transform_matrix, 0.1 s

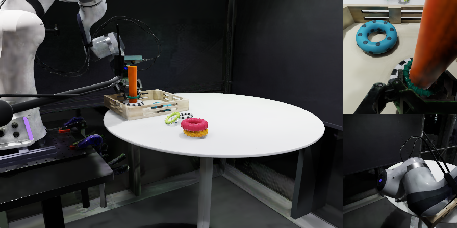R 498 253 53, 1 -76 -65, -100 -3 2, 64. Camera -48 -1037 359, 49 83 -27, 86 -50 0
matrix: 0.033 -0.999 0.009 0.498 -0.652 -0.028 -0.758 0.253 0.757 0.018 -0.653 0.053; gripper: 0.064

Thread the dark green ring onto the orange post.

matrix: 0.015 -0.999 0.029 0.510 -0.650 -0.032 -0.759 0.261 0.760 -0.007 -0.650 0.046; gripper: 0.023
